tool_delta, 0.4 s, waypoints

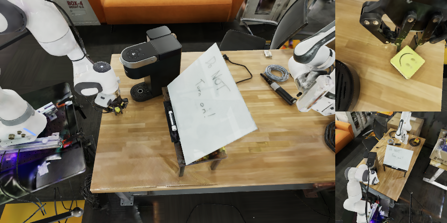R -274 937 607, 0 100 0, -94 0 -33, 29. Camera 952, 0 84 55, 100 0 0

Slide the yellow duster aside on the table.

R533505464500500495501
